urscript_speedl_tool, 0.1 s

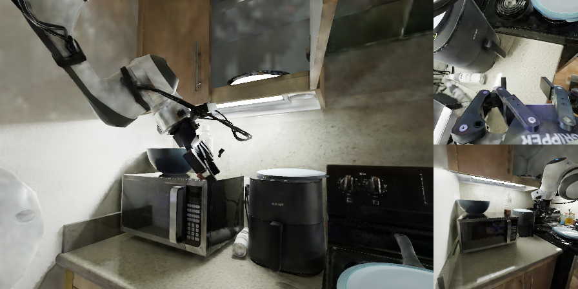R -6 45 570, 56 81 16, -14 28 -95, 61. Camera 359, 0 -7 100, 100 -1 0

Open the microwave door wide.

speedl(in_tool([-0.183, -0.054, -0.063, -0.34, -0.51, 1.37]), a=5)
rq_move(75)
